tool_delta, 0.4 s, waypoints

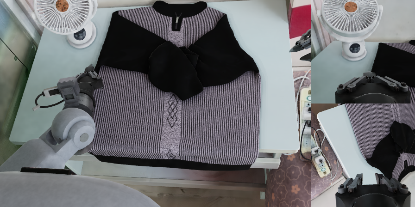R 202 689 481, -38 83 41, -75 -54 39, 31. L -340 810 599, -7 42 90, 100 0 8, 0. Camera 891, -16 86 48, 98 18 0

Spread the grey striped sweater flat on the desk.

R500500500500500500501 L483501508498495502545
